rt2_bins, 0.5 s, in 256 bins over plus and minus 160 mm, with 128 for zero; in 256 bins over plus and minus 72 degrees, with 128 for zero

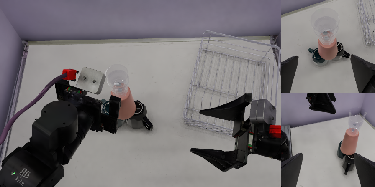R 197 -80 405, 31 95 0, 95 -31 0, 88. L 294 148 378, 87 -33 -36, -36 -93 -1, 87. Camera 34 55 929, 44 -1 -90, -3 -100 -1

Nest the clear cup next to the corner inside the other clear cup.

1 128 128 128 128 128 128 1 128 128 128 128 128 128 0
